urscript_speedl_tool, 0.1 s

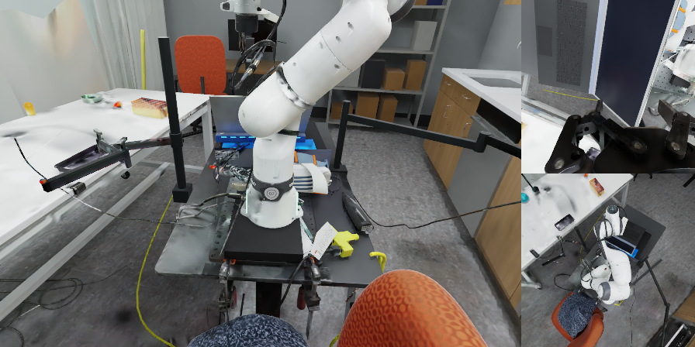R -50 187 1124, -3 100 6, 20 7 -98, 88. Camera 563, 0 48 88, 100 -1 0

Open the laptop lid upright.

speedl(in_tool([0.057, 0.018, 0.001, -0.04, 0.01, 0.15]), a=5)
rq_move(1)
